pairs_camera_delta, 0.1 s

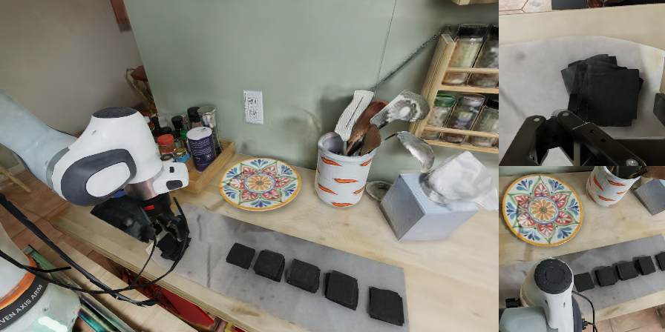R -203 182 621, 8 81 59, -86 -24 45, 76. Camera 524, -7 -81 -58

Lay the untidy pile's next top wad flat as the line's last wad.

grip=-40
